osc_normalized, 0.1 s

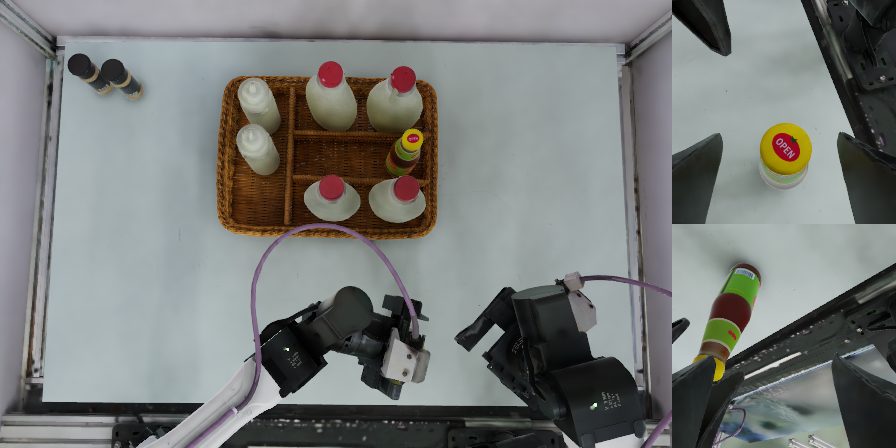R 196 -220 222, 12 4 -99, -65 -75 -11, 84. L 200 -124 178, -23 -91 -35, -97 24 1, 84. Camera 302 1 1008, 11 0 -99, 1 -100 0

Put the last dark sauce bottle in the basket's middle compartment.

[0.000, 0.000, 0.000, 0.000, 0.000, 0.000, -0.99, 0.000, 0.000, 0.000, 0.000, 0.000, 0.000, -0.90]
